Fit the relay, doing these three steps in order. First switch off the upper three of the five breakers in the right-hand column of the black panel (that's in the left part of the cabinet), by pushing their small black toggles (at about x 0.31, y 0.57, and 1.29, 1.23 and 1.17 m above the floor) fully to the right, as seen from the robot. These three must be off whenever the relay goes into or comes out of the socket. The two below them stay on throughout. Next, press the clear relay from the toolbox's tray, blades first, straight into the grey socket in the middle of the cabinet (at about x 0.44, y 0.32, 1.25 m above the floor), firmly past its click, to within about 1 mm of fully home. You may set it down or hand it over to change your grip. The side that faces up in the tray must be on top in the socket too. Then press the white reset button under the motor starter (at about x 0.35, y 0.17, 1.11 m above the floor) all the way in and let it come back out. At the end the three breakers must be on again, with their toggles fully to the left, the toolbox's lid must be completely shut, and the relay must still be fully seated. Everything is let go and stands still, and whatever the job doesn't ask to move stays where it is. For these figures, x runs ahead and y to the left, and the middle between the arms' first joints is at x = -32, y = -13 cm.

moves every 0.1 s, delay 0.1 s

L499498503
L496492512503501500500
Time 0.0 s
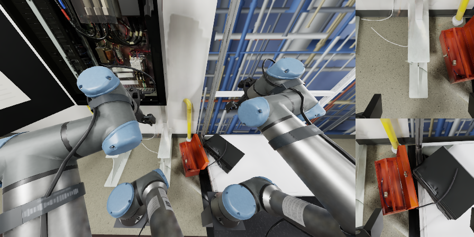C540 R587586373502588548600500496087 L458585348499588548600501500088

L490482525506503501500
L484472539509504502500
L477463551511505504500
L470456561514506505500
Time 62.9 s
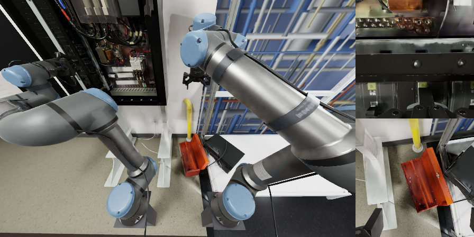C540 R530562400506593537599500484087 L337529440502500600500600500000

L491501500
L495501500
L496501500
L497500500
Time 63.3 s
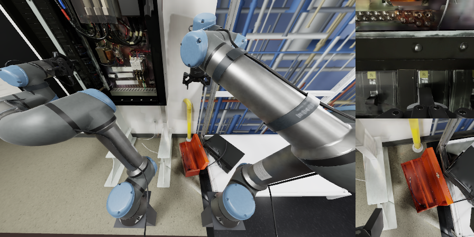C540 R530562400506593537599500484087 L334529440502500600500600500000

L497500500
L502500499
L507501499
L509493499
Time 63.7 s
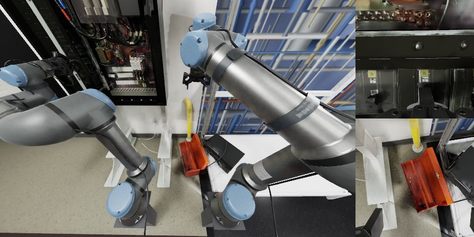C540 R530562400506593537599500484087 L334529440502500600500600500000

L509484499
L507477499
L507477499
L508477500
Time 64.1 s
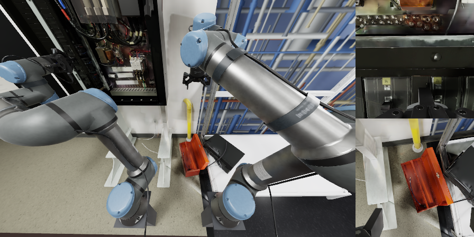C540 R530562400506593537599500484087 L337523440502500600501600500000

L507477500
L503480501
L499483501
L492490501
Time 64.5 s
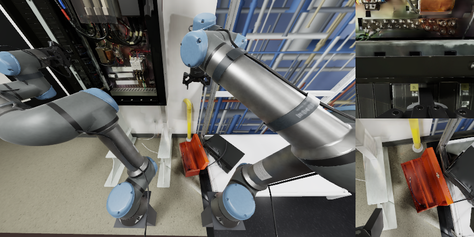C540 R530562400506593537599500484087 L338516440502500600500600500000

L487495501
L487499501
L491500501
L495501500
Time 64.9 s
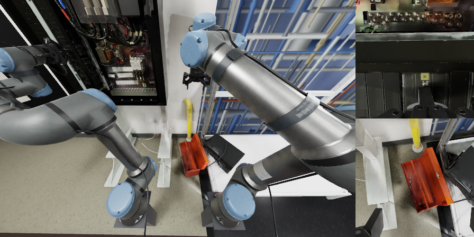C540 R530562400506593537599500484087 L335514440502500600500600500000

L496501500
L497501500
L498501500
L502501499
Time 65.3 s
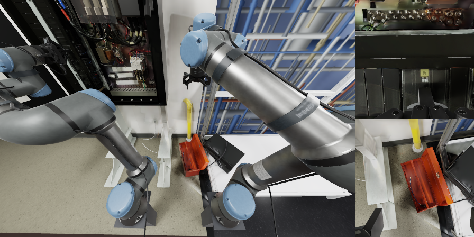C540 R530562400506593537599500485087 L334514440502500600500600500000

L507501499
L507496492
L506489487
L500479472500500500540
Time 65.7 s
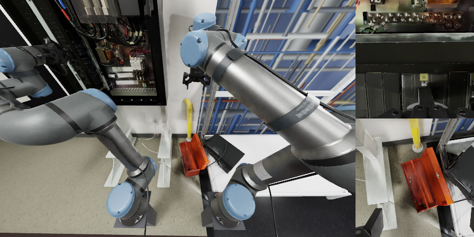C540 R530562400506593537599500484087 L335514439502500600500600500000

L497473464500500500540
L497479472500500500540
L499490488500500500540
L501499500500500500540
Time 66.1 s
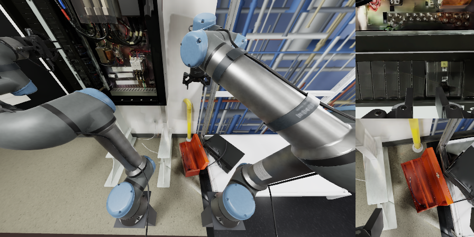C540 R530562400506593537599500484087 L334506429502500600501600500037

L501499500500500500540
L501499500500500500538
L501499500500500500526
L501499500500500500515
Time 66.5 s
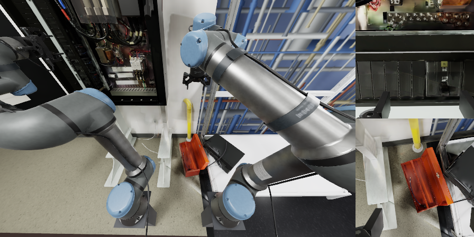C540 R530562400506593537599500484087 L334506429502500600501600500079

hold
hold
hold
L498508492
L495526475
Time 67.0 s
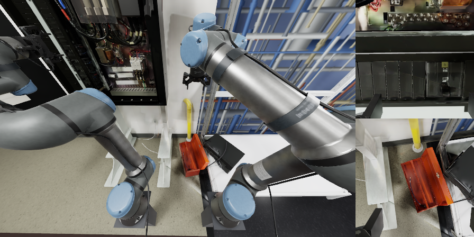C540 R530562400506593537599500484087 L334506429502500600501600500087

L494543459
L495541461
L498523479
L499507494
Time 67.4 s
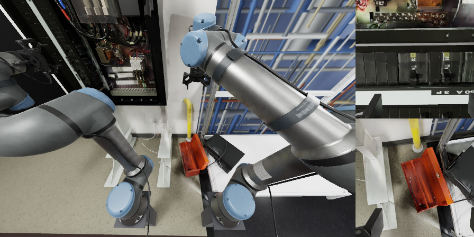C540 R530562400506593537599500484087 L333518417502500600500600500087

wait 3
R499503503
R496511509499499499500
R491524519
R488539529497498498500
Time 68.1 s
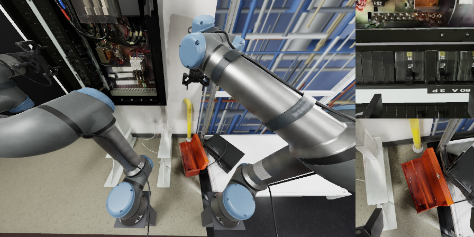C540 R529564402506593536599500485087 L333519416502500600501600500087

R486554538496498498500
R486568545495497498500
R488582549495497498500
R493595551495496498500
